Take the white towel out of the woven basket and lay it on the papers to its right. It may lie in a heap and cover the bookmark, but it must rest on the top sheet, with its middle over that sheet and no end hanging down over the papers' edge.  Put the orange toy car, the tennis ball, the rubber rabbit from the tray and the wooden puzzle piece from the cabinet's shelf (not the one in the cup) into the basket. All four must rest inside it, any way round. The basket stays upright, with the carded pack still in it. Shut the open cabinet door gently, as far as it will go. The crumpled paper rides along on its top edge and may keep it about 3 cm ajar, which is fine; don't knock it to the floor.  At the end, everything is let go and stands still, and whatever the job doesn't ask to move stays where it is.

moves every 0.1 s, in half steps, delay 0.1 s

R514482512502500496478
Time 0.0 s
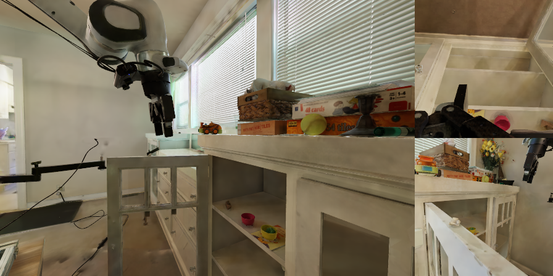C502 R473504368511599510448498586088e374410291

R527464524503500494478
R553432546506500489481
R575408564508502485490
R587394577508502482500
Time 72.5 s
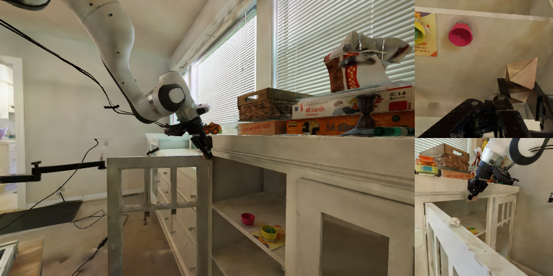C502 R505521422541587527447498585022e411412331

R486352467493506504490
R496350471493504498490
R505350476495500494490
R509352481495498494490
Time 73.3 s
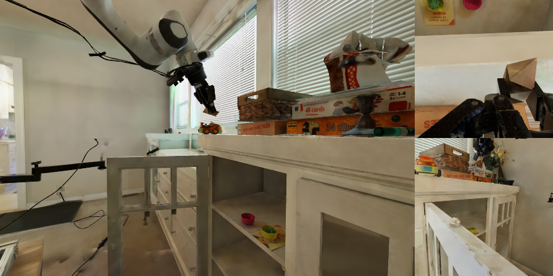C502 R510472416543586527455494589022e407408307

R516374485491492490490
R512398486489492491490
R503442492489492494490
R496476498489492497490
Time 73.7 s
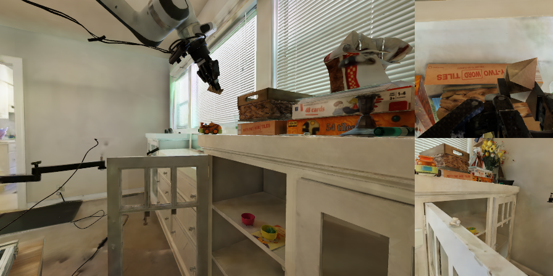C502 R514455414546584528455495589022e406408305

R490498501487492498490
R489506502487492498490
R489506502489492500490
R490506504490494498490
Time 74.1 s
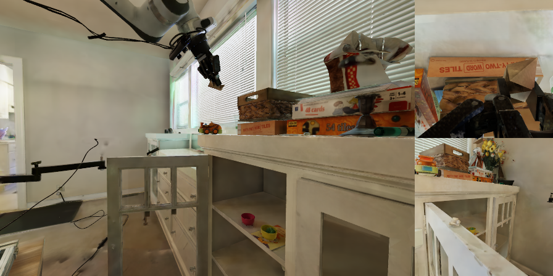C502 R514453413546584528454496589022e406408305

R493504504490494498490
R497504503493496498490
hold
hold
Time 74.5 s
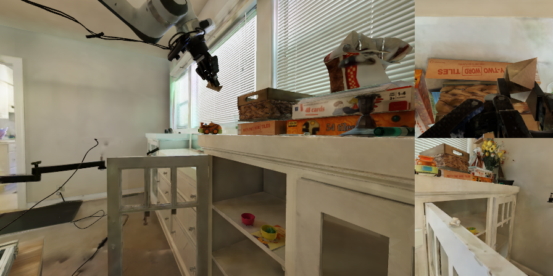C502 R513454414546585526452500588022e406407306

R503498497
hold
hold
hold
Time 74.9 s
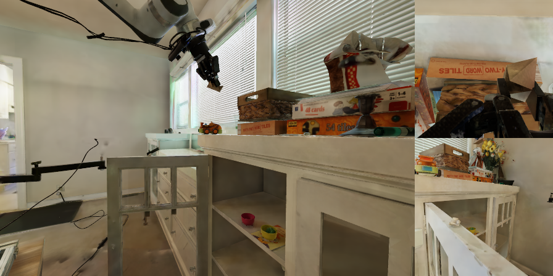C502 R513454414546585525452501588022e406407307

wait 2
R525488510
R550478519501500499490
R567472526502502496490
R584470532
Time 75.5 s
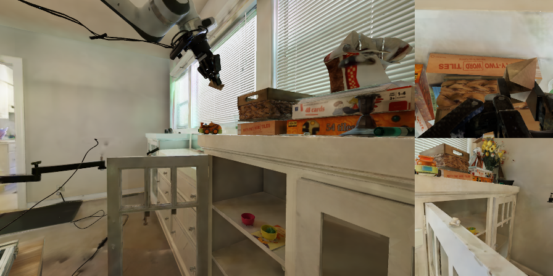C502 R517451415547584526451500587022e407408310

R592468538500502494490
R593468539
R599466540499502493490
R600464541499502493490
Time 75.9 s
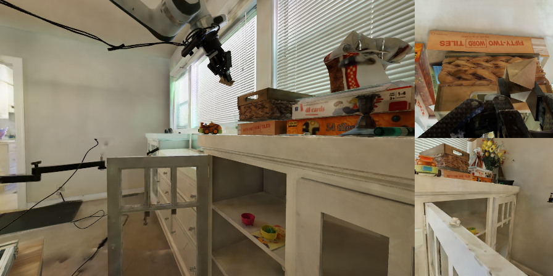C502 R527447418548584527452499588022e410409319

R599464540498502491490
R600466541498502491490
R604470543498502491490
R601474543499500493490
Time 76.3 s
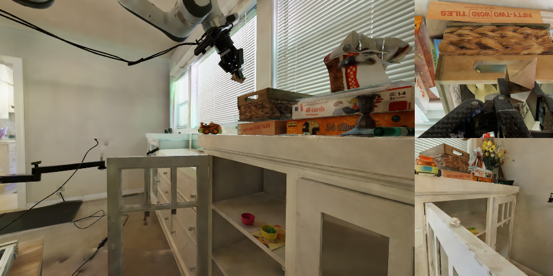C502 R539443423550582527452500588022e415414332

R606484544498500491490
R606494547498500491490
R601500548498502491490
R597516550499502490490
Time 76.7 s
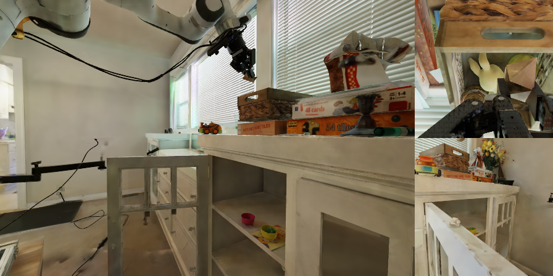C502 R552441428551581527452501588022e425423343

R595528551500500489490
R587534548503500489490
R576548542502500490490
R565560535503500492490
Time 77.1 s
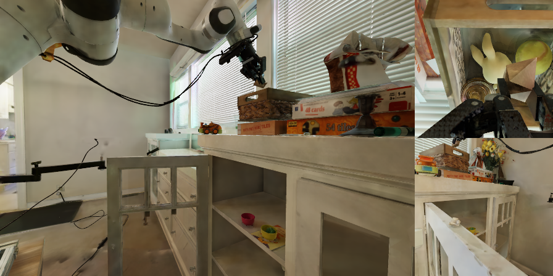C502 R564447433554580527452503588022e437435350

R554562532502500493490
R544564530503500494490
R537558529503500494490
R533552524504500496490
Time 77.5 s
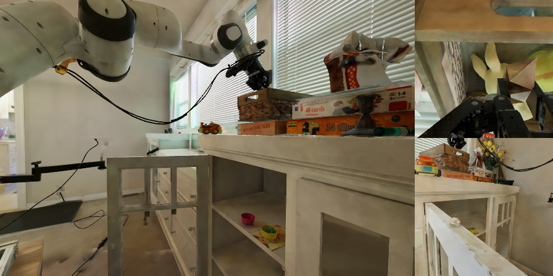C502 R572461436554581525453505588022e444445353

R527540521504500496490
R522520518506500495490
R521512516507500493490
R518508516507500493490
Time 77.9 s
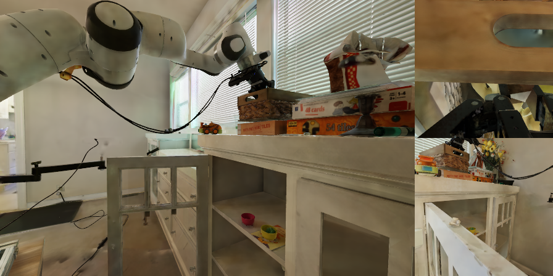C502 R574468437553581524452505588022e446449354

R515510516506500495490
R514512515506500495490
R514510512506500495490
R514510512507500496490
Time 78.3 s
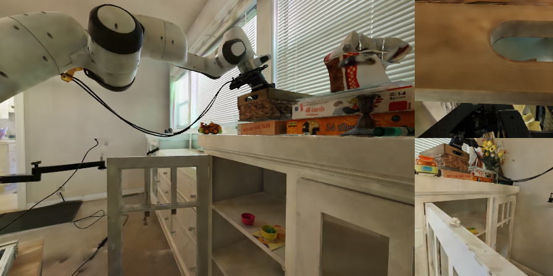C502 R575471439554581524452506588022e446450355

R512510510507500496490
R512510510507500496490
R511504509506500495490
R508500509506500495490
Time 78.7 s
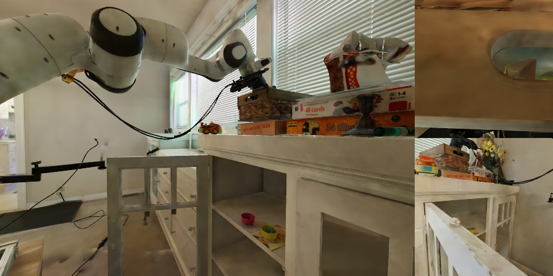C502 R576473439554581524452505588022e447451355

R507496507506500497490
R504494507506500497490
R504492507506500497490
R504492507504500496490
R503494506
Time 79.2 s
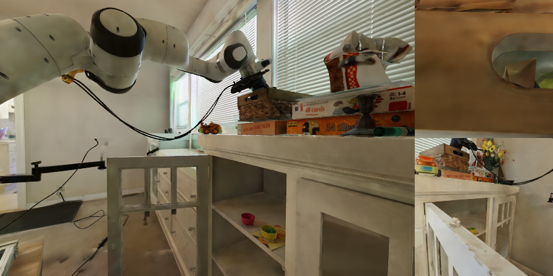C502 R577474439554580525452505588022e447451355

R501496504
hold
R496500501
R496498501
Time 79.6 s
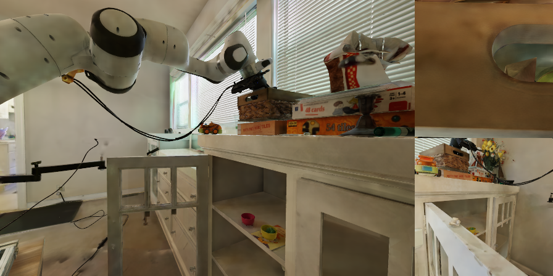C502 R578473440556579526452504588022e447451355

R494498500
R496496498
R497496497
R499498496
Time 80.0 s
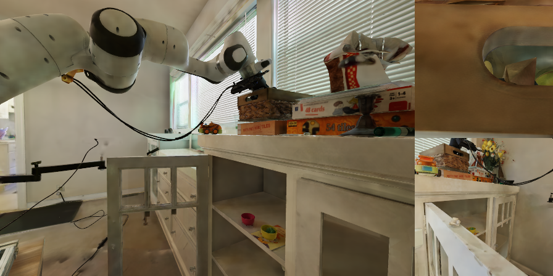C502 R577473441556579527452504588022e446451355

R499500496
hold
hold
hold
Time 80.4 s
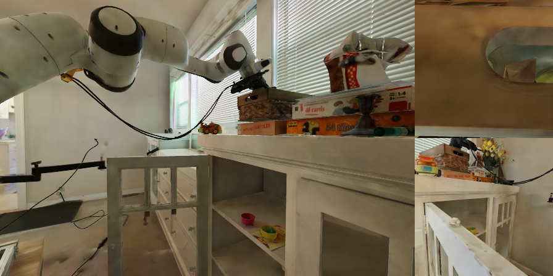C502 R577473440555579527452504588022e446450355

hold
hold
R501498499500500500514
R501498499500500500512
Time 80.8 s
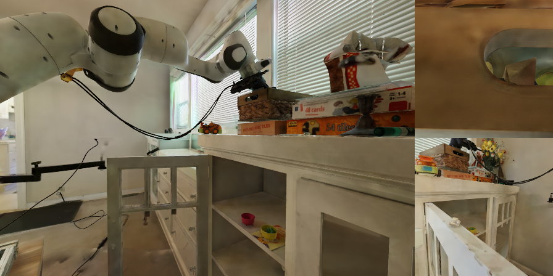C502 R577473440555579527452504588022e446450355

R501498499500500500512
R501500499500500500506
hold
hold
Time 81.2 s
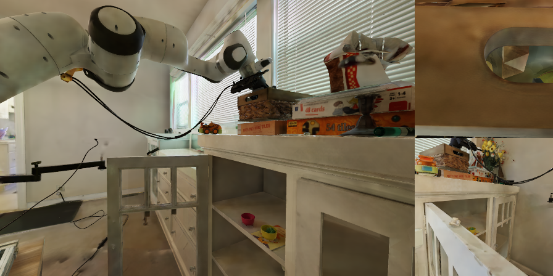C502 R577473440555579527452504588034e446450355

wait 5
R494472497
R488444492
R476414489501500499500
R470394485
R460374483502500496500
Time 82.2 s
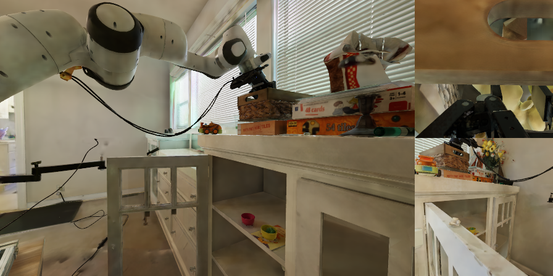C502 R576466440556578528452503588034e445448354

R451362482500500494500e474452483
R438374489500504497540
R425390495497506500540
R413428509494508505540
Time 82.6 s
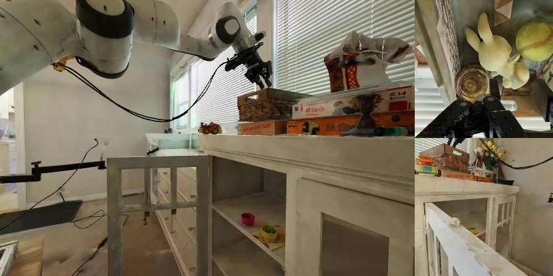C502 R569446438558575531452501587041e442442352

R407460520493512510540
R410482526491512511533
R411498527491514511525
R413506526491516511516
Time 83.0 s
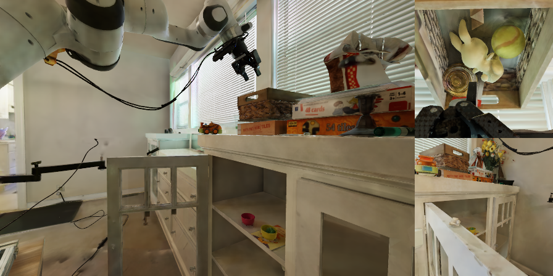C502 R554438443555579528454500589081e436437353

R414508525491516511507
R411510524491516511500
R410510523491516511500
R411508522491516511500
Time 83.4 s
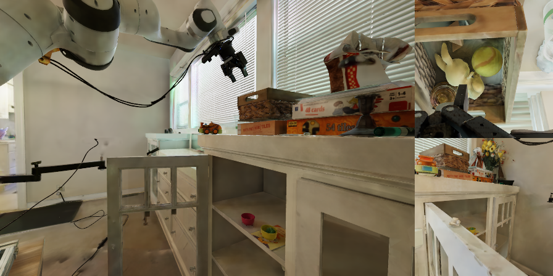C502 R541439449551583523459500591088e431435356

R408508521493516510500
R410506523494516508500e463486513
R413504523494516505500
R410506523495516507500
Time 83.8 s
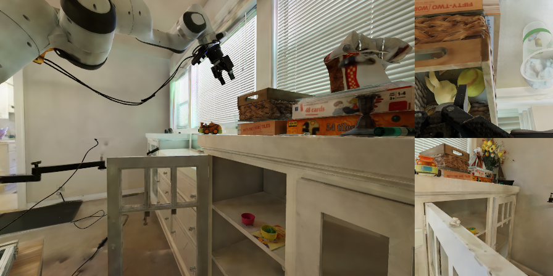C502 R529441453548585520464499593088e427435358

R408506521494514508500
R410508520494514508500
R411510522495516507500
R414512525496518504500
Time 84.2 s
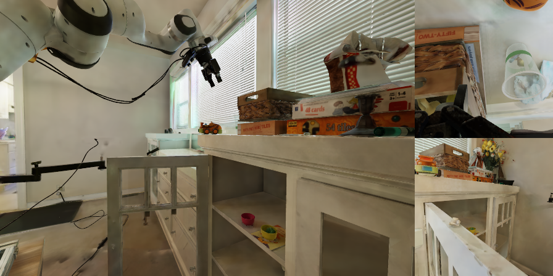C502 R514442460544588516469498595088e421434360

R417516525496518504500
R425534522494518505500
R435552521494518508500
R447562519491518508500
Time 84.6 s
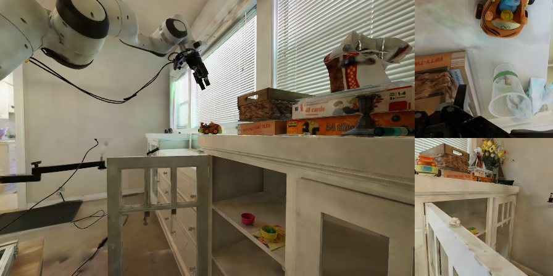C502 R503445464541590514474497596088e418434362

R465578515491518508500
R478588515493518507500
R487590515494516505500
R492566512497512503500
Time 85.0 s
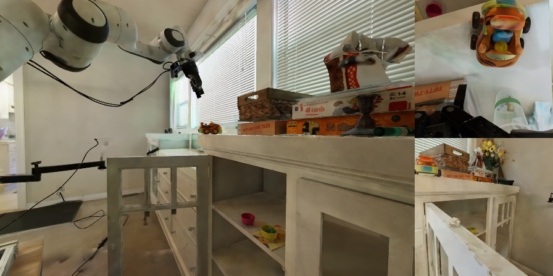C502 R497456467537593508481499598088e416435364

R497554514499510501500
R500544511501508501500
R501540513503508500500
R499538514503508500500
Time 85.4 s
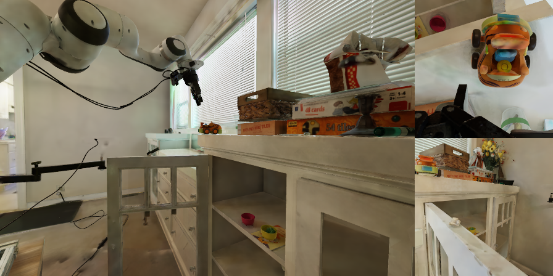C502 R496465467535594504485501599088e415435365

R498532513503506500500
R497526514
R497522514503504500500
R495520513
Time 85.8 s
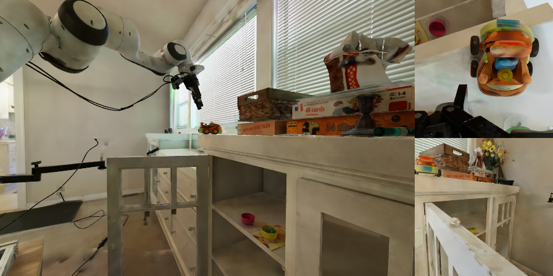C502 R497471468534594503487501599088e414435365

R497520514503504500500
R497518514
R497514514
R497508514
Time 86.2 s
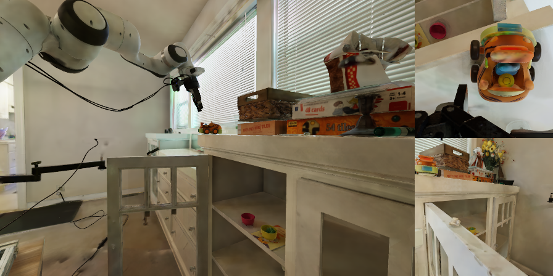C502 R497473468534594503488501599088e414435365

R497504514
R497502514
R497502514
R497502514
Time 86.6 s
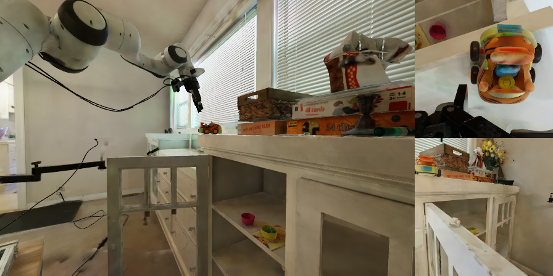C502 R497473468534594503488501599088e414435365

R495502513
R497504508
R500504506
R501502501
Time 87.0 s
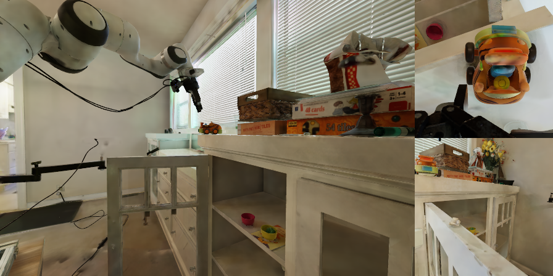C502 R496474469534594504489500599088e413435365

R501502501
hold
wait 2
R511526498500502500500
R521556497
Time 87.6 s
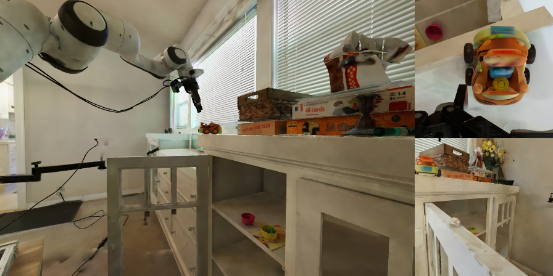C502 R496474470534594504489500599088e413436366

R524572494
R526574493
R520564492
R519556494
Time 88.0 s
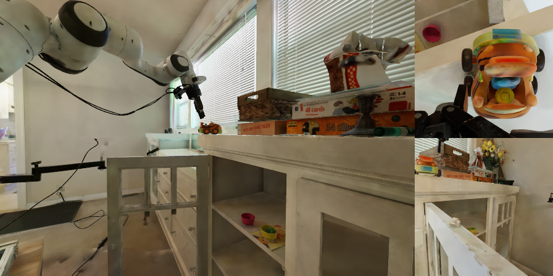C502 R500485470534594504490500599088e414436366

R517550495
R516542496
R513534496
R509522498
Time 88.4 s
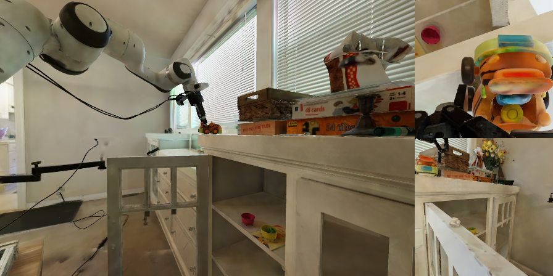C502 R502491469535594503490500599088e414436366

R504512499
R503504500
hold
hold
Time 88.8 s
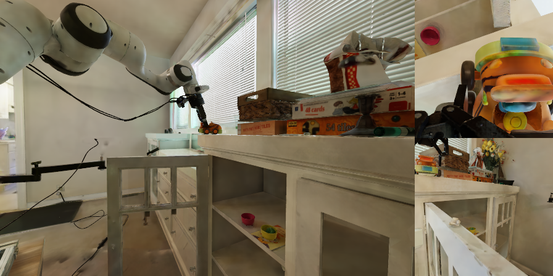C502 R503494469535594503490500599088e414437366

hold
R501500499501500501460
R501500499499500501460
R500500500499500501460
R500498500499500501460
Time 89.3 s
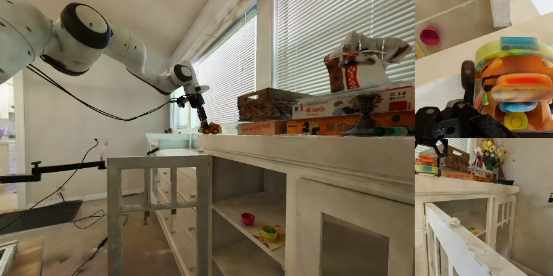C502 R503494469534594504490500600071e414437366

R499498501500500500460
R499498501499500501460
R499498501499500501460
hold
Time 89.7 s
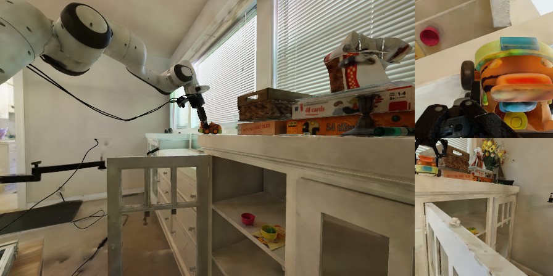C502 R503494469534594504490500600067e414437366

hold
hold
hold
R496470498
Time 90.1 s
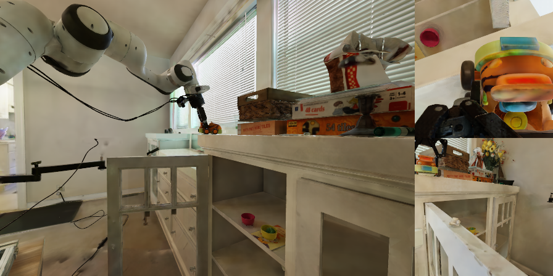C502 R503494469534594503490500600067e415437367

R492444497
R492416494500496497490
R493398493502492496490
R501388480503478494490
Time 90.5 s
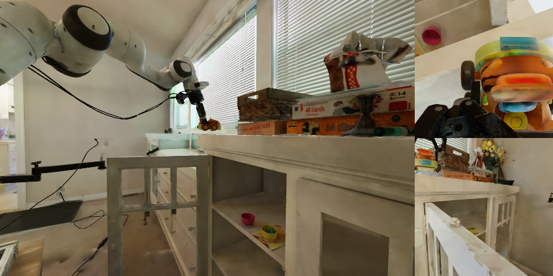C502 R502486470534594504489500599067e415437366

R507380469503466492490
R513382458503456489490
R516388450505452487490
R516398447506448486490
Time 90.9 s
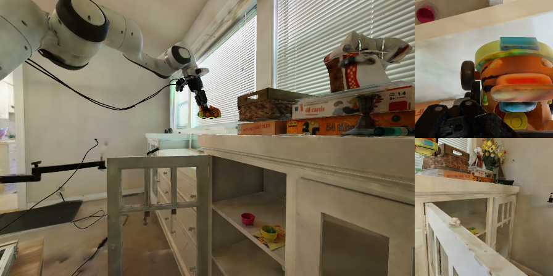C502 R503468468536592512471498596067e415432361

R515406448505446485490
R511412450505444485490
R506414451505444485490
R506414454506444486490
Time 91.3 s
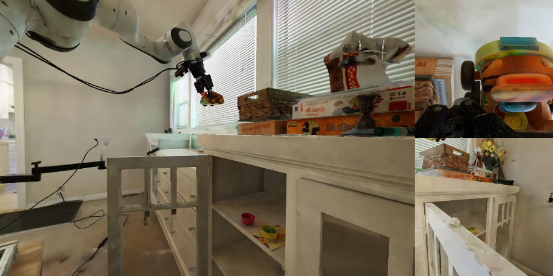C502 R507453462537590524447499585067e414424352

R506412454506444486490
R500440467506460492490
R495470480506474495490
R492496491504486496490
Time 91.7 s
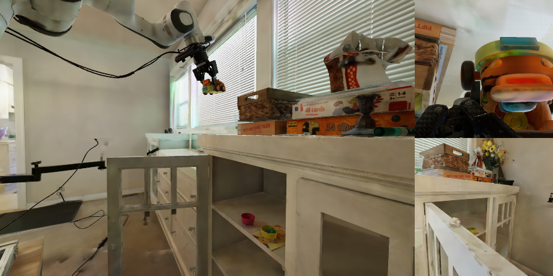C502 R509441456535588533431500572067e414420346

R490508501503492497490
R494510503504494499490
R497506500504496499490
R497504494
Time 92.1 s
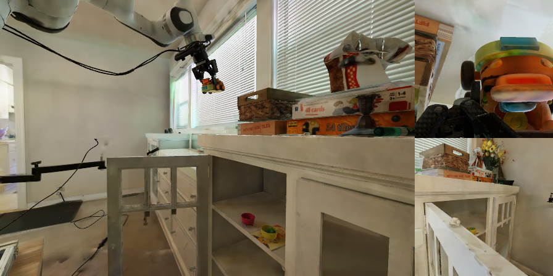C502 R508442457535587534429501570067e414419344

R495506491
R493508493
R494508497
R497506500
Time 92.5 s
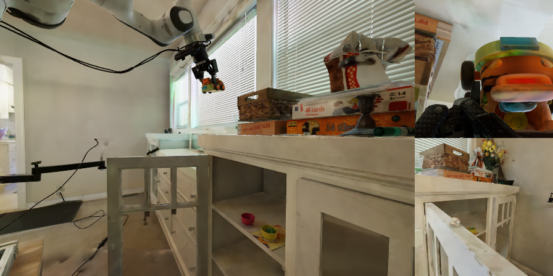C502 R507442456534587536428499570067e413418342

hold
R504500502
R504498502
R506498500
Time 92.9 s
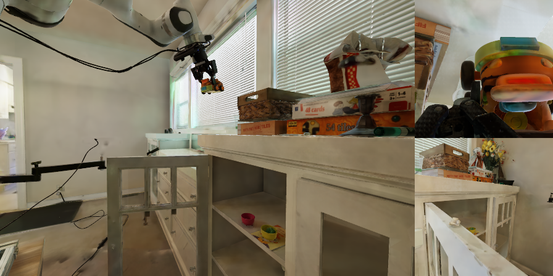C502 R507442456534587536428499570067e413418342

R506498500
R534496493500504497490
R564494487500508497490
R581492482500512497490
R598492483500512497490
R602494488499512499490
R600494490497512500490
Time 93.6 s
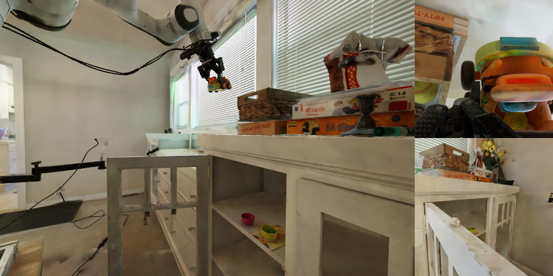C502 R517441452537586536432499573067e416419343

R600496490497512500490
R601494492497512500490
R597496493496512498490
R599496493500512494490
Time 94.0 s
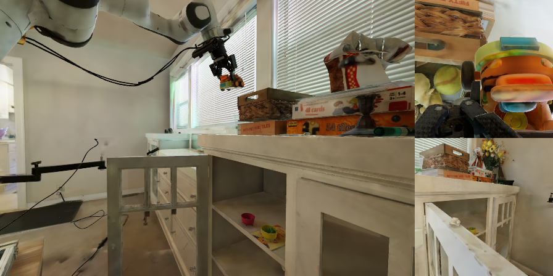C502 R532440448539586534437498578067e425426349

R599498496505510487490
R596500496508510488490
R595498494511510485490
R598492492514512482490e547542503
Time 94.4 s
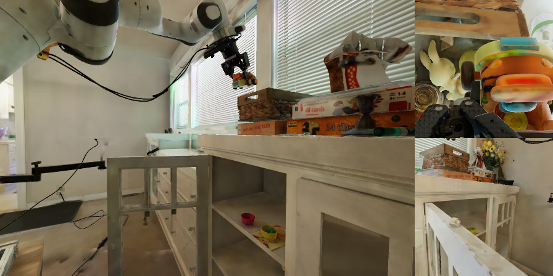C502 R546439445545583533442499581067e434434352

R598494492515512481490e541536500
R595502489516512482490
R597510484515514484490
R591516484515514486490e540542502
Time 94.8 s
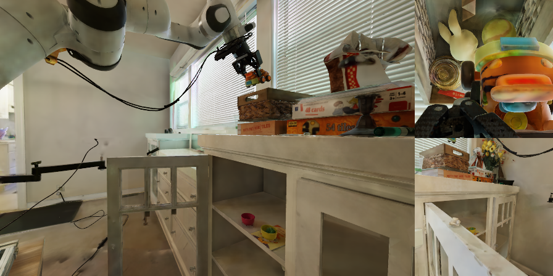C502 R560437443555575536446499584067e439438351

R566548486506512497490
R544574489498510507490
R526582493494508511490
R510588496492506515490e522534509
